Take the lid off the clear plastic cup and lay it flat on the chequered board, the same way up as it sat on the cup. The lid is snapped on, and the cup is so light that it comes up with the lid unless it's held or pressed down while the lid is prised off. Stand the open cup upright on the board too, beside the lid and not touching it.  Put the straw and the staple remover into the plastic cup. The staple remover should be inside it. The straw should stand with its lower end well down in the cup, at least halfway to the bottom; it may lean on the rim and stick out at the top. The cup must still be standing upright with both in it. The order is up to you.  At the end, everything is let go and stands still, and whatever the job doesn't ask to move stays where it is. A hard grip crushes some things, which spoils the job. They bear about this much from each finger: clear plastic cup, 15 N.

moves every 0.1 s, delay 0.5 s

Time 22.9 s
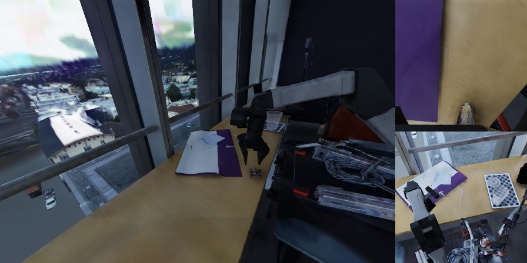C524 R551596359498599513600503498052

R507522502497498497500
R507519502497498497500
R507516501498499497500
R507514501498499497500
R507513502499499497500
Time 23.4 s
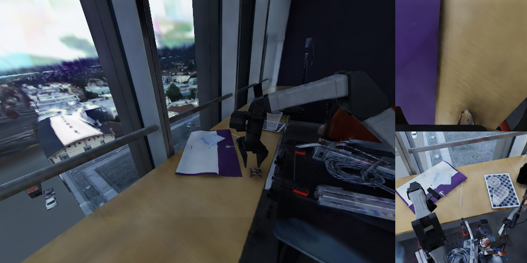C524 R552600360498600509600502498052

R507513502499499497500
R507513502499499497500
R506511502
R504507501
R501502501
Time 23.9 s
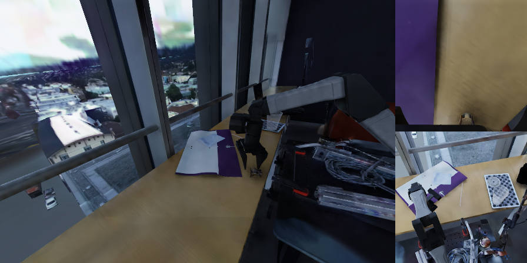C524 R552601360498600508600502499052

hold
hold
hold
R499499500500500501460
R500499500500500501460
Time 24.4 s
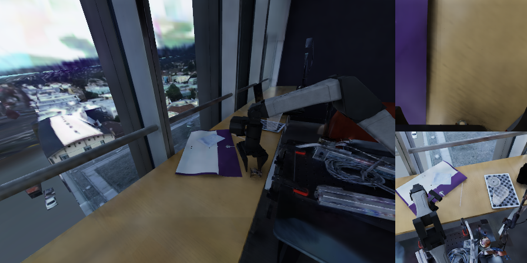C524 R554605360501600507600499499052

R501499500500500500464
R502499500500500500484
R502499500500500500484
R502499500500500499484
R502483505503500503490
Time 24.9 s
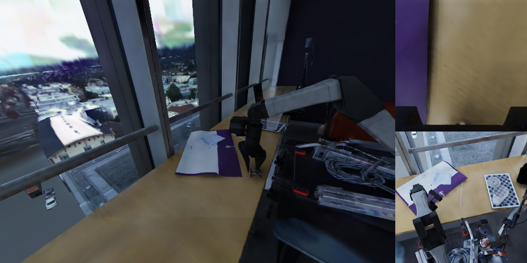C524 R553605360500600506600500500017

R503466511506499506490
R513452524510497507490
R518438537514496509490
R526430549519495509490
R533432554521494507490
R539437554522494504490
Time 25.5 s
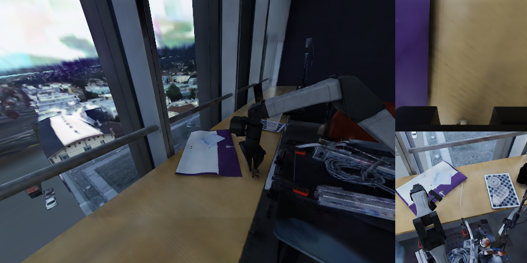C524 R555605360500600506600500500017

R541442553522494501490
R542443552523494499490
R543442552524495499490
R545444552522496498490
R547446552521497497490
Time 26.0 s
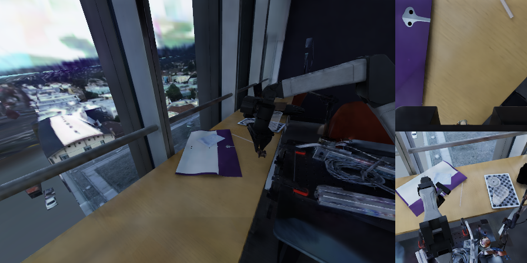C524 R566585377492597523600507504017

R548455555517497498490
R547462556514497499490
R548469557511496501490
R545470558510494503490
R541471558510492504490
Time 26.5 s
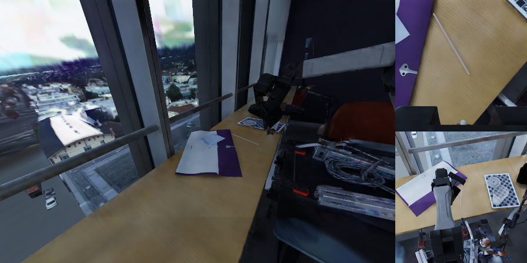C524 R583569399493589546600503508017

R538473559511490504490
R536480559511489503490
R536488558509488501490
R537490558510487499490
R537487560513486499490
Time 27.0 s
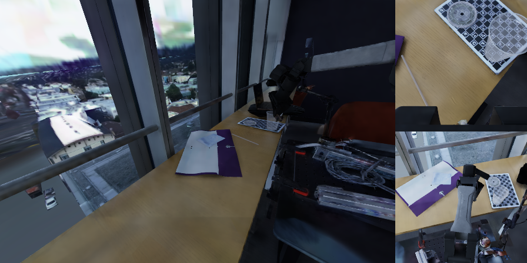C524 R606562424495583556600502507017

R520486540510488499490
R504486520507491500490
R492486507504493501490
R486486505504494502490
R487486505504496502490
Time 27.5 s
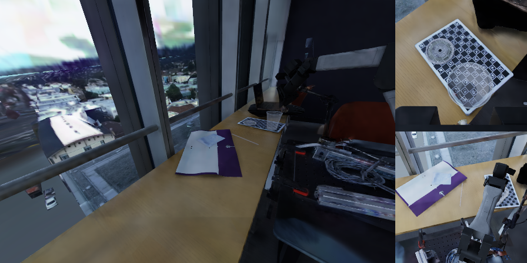C524 R627560449489575565599501515017

R488488504504497501490
R490490503503498501490
R492494502
R496496502
hold
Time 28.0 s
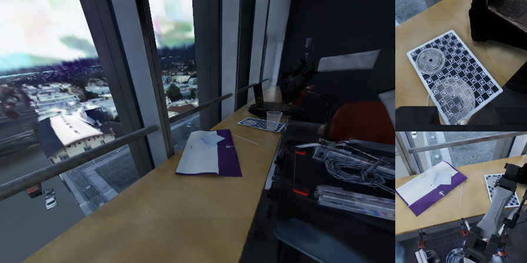C524 R631559453487573567598500520017

R501503500
R501503500
hold
hold
hold
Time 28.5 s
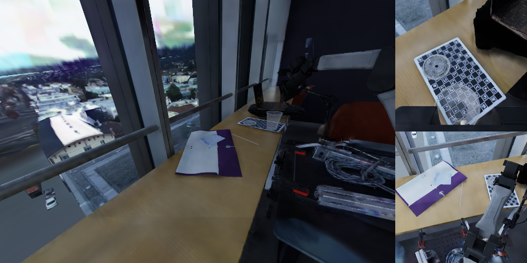C524 R628556454484571569598500522017

R496507512
R491513525500499500490
R491513524
R490519521
R488518522
R489521520499499500490
R492528515497499499490
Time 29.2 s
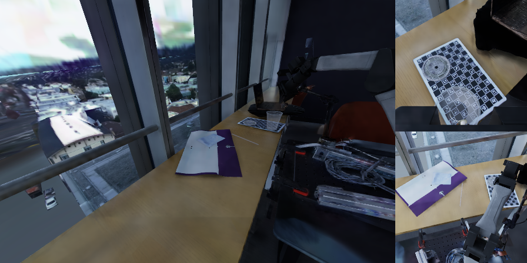C524 R627557458484570570598500522017

R495532508496500499490
R497530504496500499490
R498519502
R499519500497500499490
R499523499496500499490
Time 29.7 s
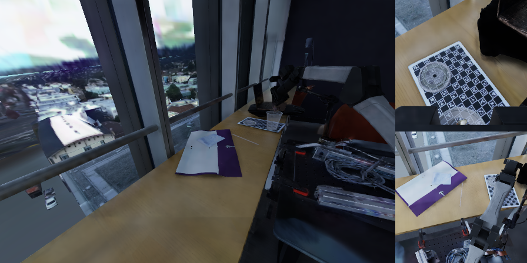C524 R623568467484572567597500523017

R499527498495500499490
R499524497496500499490
R500522496496500499490
R500519496496500499490
R500516497
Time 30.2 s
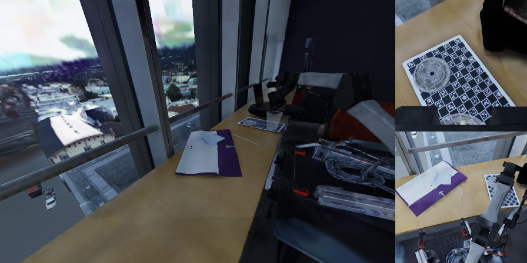C524 R623574469484574566597500523017

R499517497
R500520496497500499490
R500519494496500499490
R500511496
R500507497
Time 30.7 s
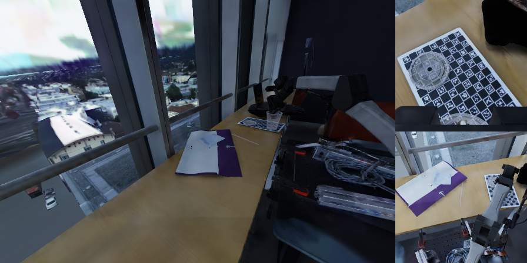C524 R623579469485575564597500523017

R499507497
R499507497
R500507497
R500507497
R500505498
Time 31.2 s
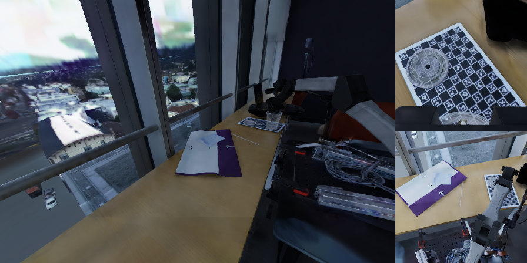C524 R623583469485576563597500523017

R500502499
hold
hold
hold
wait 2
R500499500500500500514
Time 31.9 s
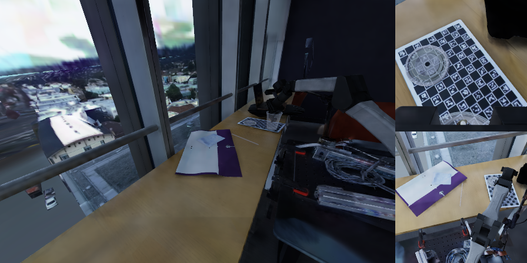C524 R623585468485577562597500523017

R500499500500500500507
R500499500500500500507
hold
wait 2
R500480500504500501500
R500460500507500502500
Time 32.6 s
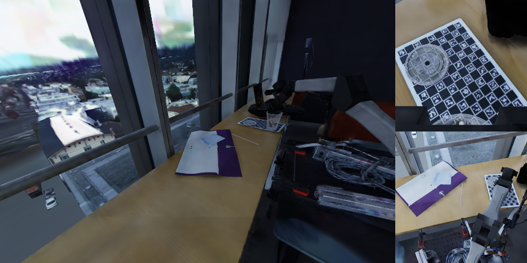C524 R623585468485577562597500523021

R497445498510499503500
R494428496513499503500
R481425488513496504500
R468432481512494503500
R453454470508491503500
R444474463504490502500
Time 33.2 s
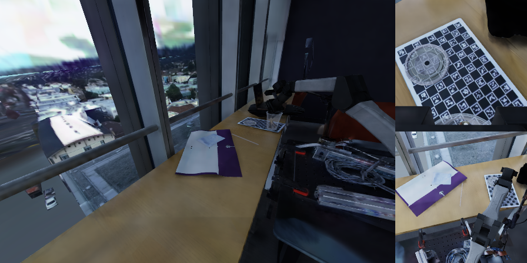C524 R623585468485577562597500523023

R443493460500490500513
R445501462499491500513
R450507465498492500505
R454509467497493499500
R454511469497493499500
